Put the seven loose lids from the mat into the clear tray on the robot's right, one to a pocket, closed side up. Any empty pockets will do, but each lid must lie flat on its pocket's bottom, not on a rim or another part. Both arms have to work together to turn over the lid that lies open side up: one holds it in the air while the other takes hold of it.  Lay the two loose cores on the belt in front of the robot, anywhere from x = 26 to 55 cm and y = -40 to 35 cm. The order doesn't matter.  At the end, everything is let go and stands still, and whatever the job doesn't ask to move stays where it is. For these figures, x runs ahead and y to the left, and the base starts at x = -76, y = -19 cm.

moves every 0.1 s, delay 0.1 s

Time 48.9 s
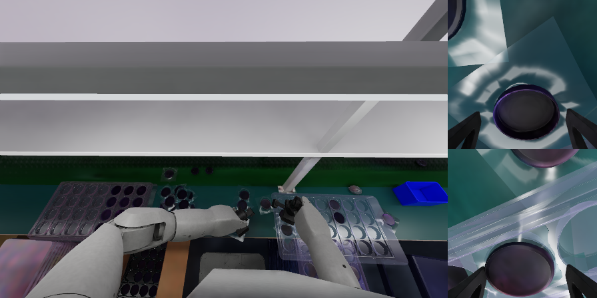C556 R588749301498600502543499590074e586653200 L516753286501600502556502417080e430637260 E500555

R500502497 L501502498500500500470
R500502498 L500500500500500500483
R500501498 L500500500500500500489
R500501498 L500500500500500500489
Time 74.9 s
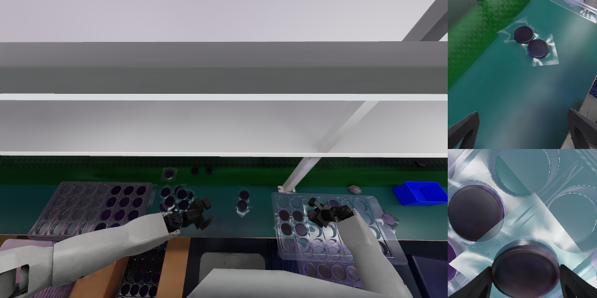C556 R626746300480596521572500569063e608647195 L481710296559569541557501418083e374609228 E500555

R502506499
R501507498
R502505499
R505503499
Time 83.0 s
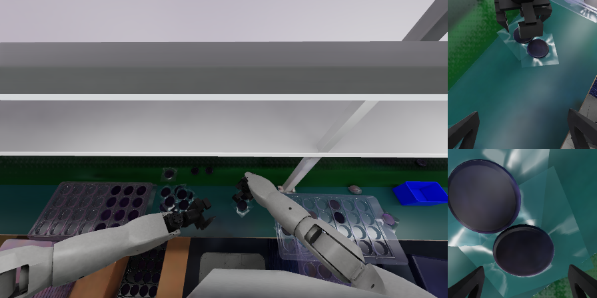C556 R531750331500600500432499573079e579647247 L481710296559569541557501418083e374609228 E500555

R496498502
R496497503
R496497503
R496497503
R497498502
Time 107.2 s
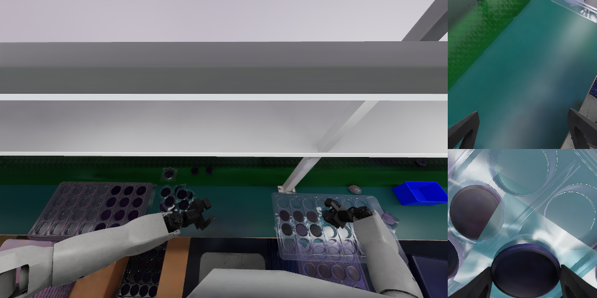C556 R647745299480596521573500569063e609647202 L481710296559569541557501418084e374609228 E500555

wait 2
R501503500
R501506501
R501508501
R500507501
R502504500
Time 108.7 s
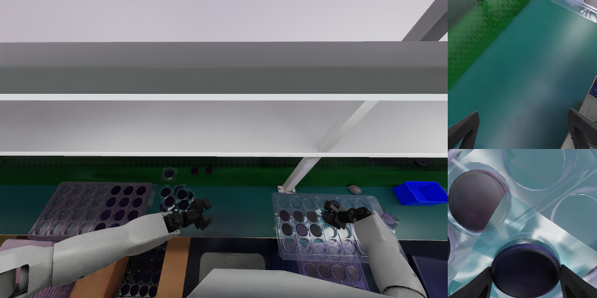C556 R647748298478596519560497580063e612645204 L481710296559569541557501418084e374609228 E500555

R505501499495490491490
R505501499493491489490
R505500500493492489490
R505501500492494489490
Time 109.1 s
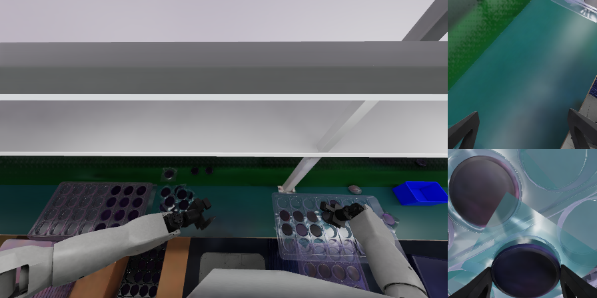C556 R647749298490599509547497588063e615644206 L481710296559569541557501418084e374609228 E500555

R504501500492495489490
R504501500496497493490
R504501500
R501501501
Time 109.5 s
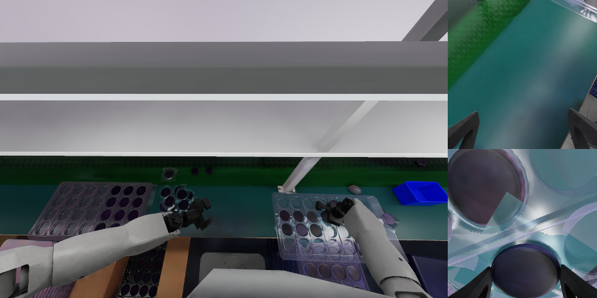C556 R647750299499600501542500591063e615644208 L481710296559569541557501418084e374609228 E500555

R499501502
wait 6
R501500500500500499514
R501500500500500499514
R501500500500500499511
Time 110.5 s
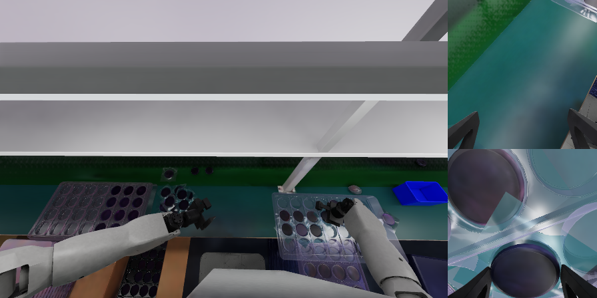C556 R648750299499600502542498591069e615644208 L481710296559569541557501418084e374609228 E500555

R500500497
R500500498
hold
hold
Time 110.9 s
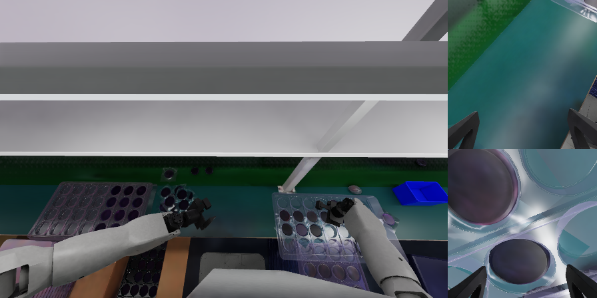C556 R648749300500600503542498591075e615644208 L481710296559569541557501418084e374609228 E500555

R499494499500504502500
R499489499502508504500
R500482499504513506500
R499480498505515506500
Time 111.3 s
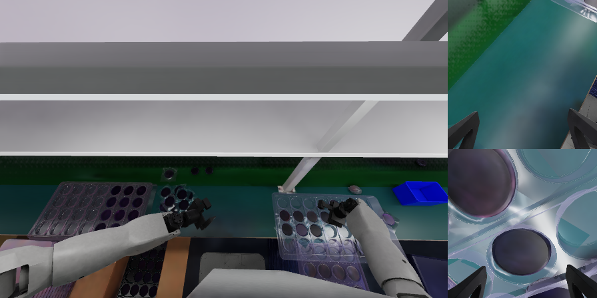C556 R650745299497600504552498585075e615644206 L481710296559569541557501418084e374609228 E500555

R499481494505515507500
R499483491504514507500
R501487490503512506500
R501489492503510505500
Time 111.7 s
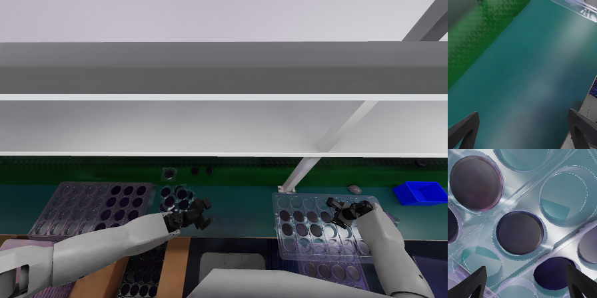C556 R653738296491599511569498573075e614644200 L481710296559569541557501418084e374609228 E500555

R498495496502506504500
R496499499
R495500501
R496500502
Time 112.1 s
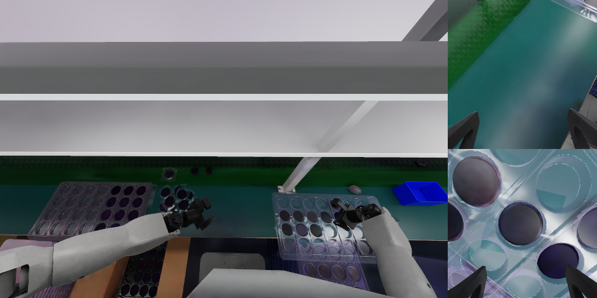C556 R653736294489599513572499569075e613645197 L481710296559569541557501418084e374609228 E500555

R497500502
R497500502
R498500501
hold
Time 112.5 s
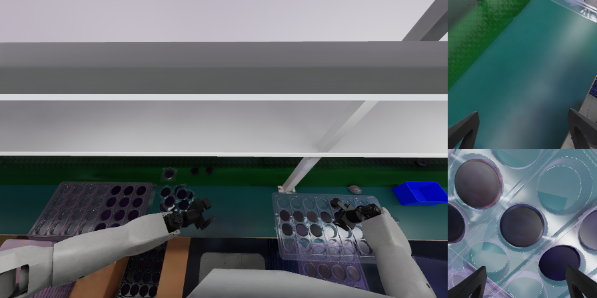C556 R653737295488598513573500569075e613645197 L481710296559569541557501418084e374609228 E500555

hold
hold
hold
hold
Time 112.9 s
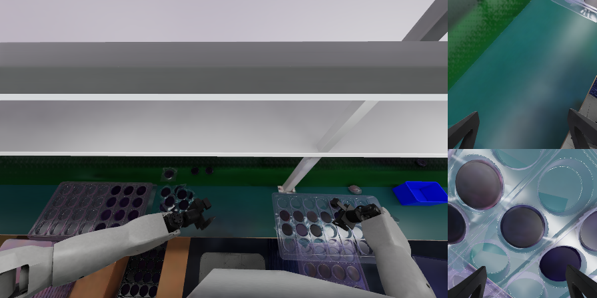C556 R653737295488598513573500569075e613645197 L481710296559569541557501418084e374609228 E500555

hold
hold
hold
hold
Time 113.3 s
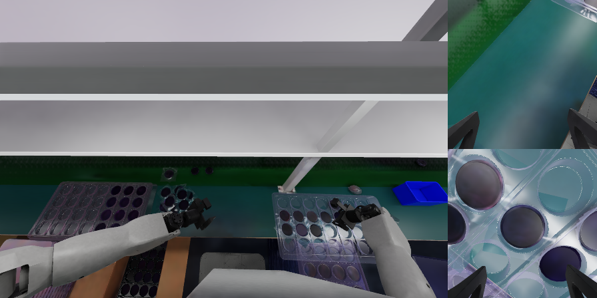C556 R653737295488598513573500569075e613645197 L481710296559569541557501418084e374609228 E500555

hold
hold
hold
hold
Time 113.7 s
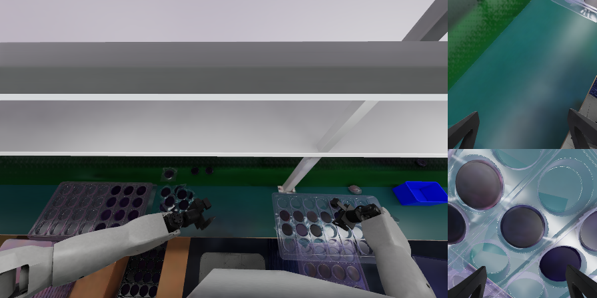C556 R653737295488598513573500569075e613645197 L481710296559569541557501418084e374609228 E500555

done
